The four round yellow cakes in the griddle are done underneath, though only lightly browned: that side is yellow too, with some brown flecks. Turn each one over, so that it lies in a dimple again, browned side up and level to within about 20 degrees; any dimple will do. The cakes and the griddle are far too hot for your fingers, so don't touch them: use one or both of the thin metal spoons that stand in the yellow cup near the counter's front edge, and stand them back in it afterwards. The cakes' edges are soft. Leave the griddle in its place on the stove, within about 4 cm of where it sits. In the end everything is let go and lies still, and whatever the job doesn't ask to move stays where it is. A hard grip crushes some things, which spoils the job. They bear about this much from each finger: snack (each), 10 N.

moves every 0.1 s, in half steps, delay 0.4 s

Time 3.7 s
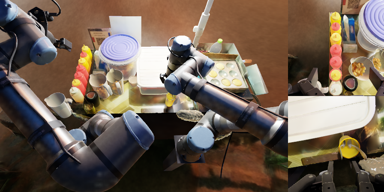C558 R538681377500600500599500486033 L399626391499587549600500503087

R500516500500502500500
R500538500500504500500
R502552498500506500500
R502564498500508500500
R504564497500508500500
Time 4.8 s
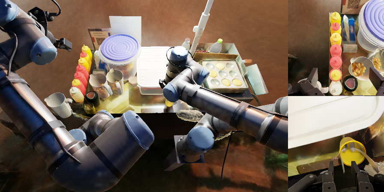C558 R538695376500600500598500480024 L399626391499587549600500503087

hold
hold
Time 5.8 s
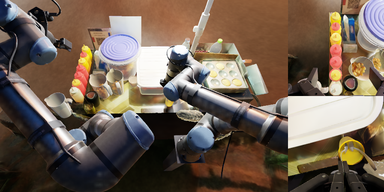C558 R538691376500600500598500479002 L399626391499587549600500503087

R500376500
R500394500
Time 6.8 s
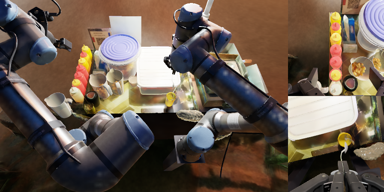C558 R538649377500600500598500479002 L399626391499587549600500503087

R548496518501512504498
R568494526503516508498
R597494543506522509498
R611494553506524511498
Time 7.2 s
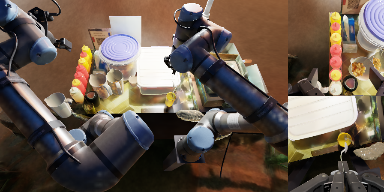C558 R539649377500600500598500479002 L399626391499587549600500503087

R624498567506526509498
R621498571506524509498
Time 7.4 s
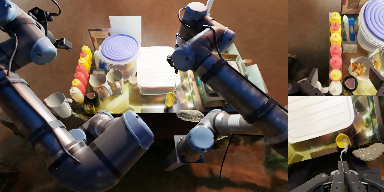C558 R543648379498600501597502475002 L399626391499587549600500503087

R618500576506522509498
R618500578506520509498
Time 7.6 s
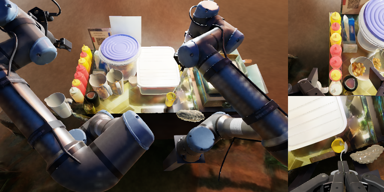C558 R552648382495600503595505469002 L399626391499587549600500503087

R618502578503520508498
R618502580503520508498
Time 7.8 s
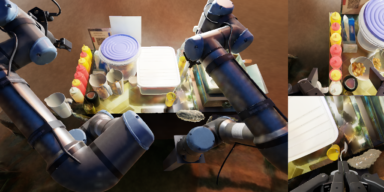C558 R564648388493600505592509461002 L399626391499587549600500503087

R618502578504520509498
R618502578506520509498
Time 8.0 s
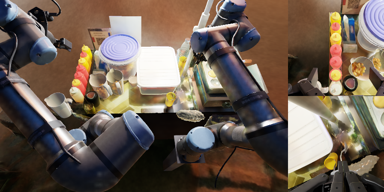C558 R574648395490599507588512455002 L399626391499587549600500503087

R618502578506520509498
R618502578505522507498
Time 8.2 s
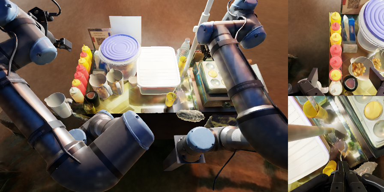C558 R585648402488599509585515450002 L399626391499587549600500503087

R616506576505520507498
R611510573505518507498
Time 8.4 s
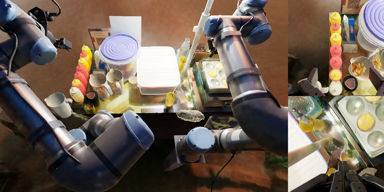C558 R596648409486598511581518445002 L399626391499587549600500503087

R595516564503510506498
R582518556501506504498
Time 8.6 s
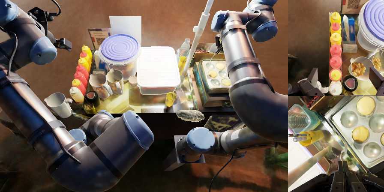C558 R607648416484598514577521440002 L399626391499587549600500503087

R554516539
R535512526
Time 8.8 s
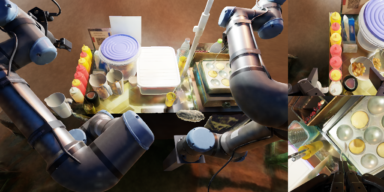C558 R617649423483597516572523435002 L399626391499587549600500503087

R514506510
R507502505
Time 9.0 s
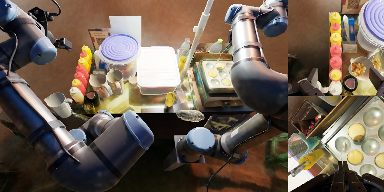C558 R626650429482597518570525433002 L399626391499587549600500503087

hold
hold
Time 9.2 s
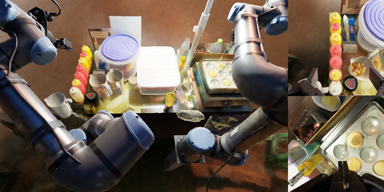C558 R630652432482597518569525433002 L399626391499587549600500503087

hold
hold
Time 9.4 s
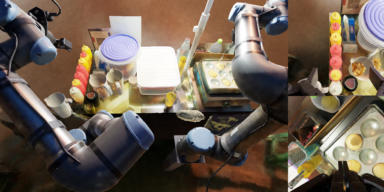C558 R632652433482597517569525433002 L399626391499587549600500503087

R505512503
R511522504
R509530504
R504528501
R500530500
R502534498
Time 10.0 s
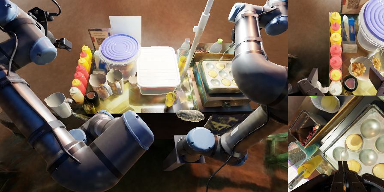C558 R632653434482597518569526433002 L399626391499587549600500503087

R507530493
R510522490
